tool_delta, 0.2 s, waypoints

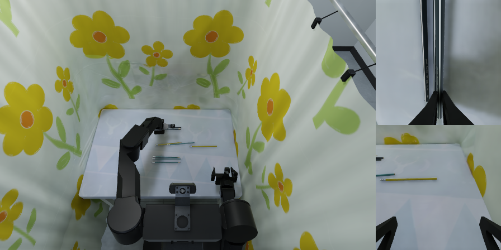R 217 1165 435, 0 35 94, 100 1 0, 99. L -177 1236 751, 2 94 35, 2 35 -94, 6. Camera 1269, 1 84 54, 100 -1 0

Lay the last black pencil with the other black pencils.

R500500500500500500499 L498504509502499501494
